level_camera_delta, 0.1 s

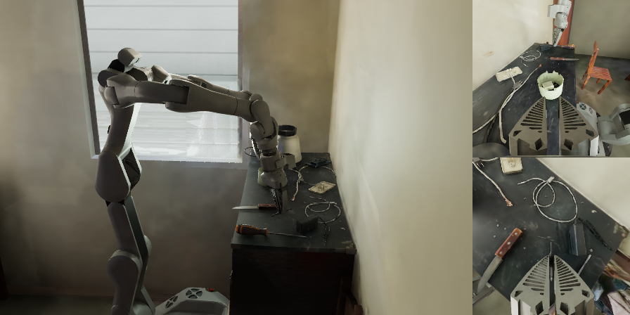R 174 749 1479, 22 97 5, 55 -8 -83, 9. L 134 723 1982, 10 64 -76, -99 0 -13, 32. Camera 814, 0 34 94, 100 0 0

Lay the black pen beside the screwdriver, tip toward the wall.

R479505489501520503491 L500500500500500500501
